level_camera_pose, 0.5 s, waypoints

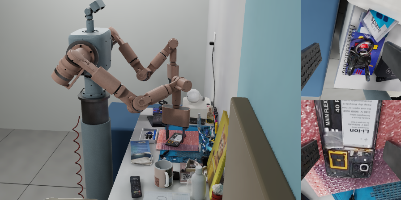R 134 837 1683, 0 100 0, 91 0 -40, 82. L 152 745 2211, 1 99 -14, 18 -14 -97, 82. Camera 866, 0 34 94, 100 0 0
R534709671500600500591500460082 L538686803501599486518486403082

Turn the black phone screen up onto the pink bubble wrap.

R534712671499600501592501460082 L538685797500597477493477403082
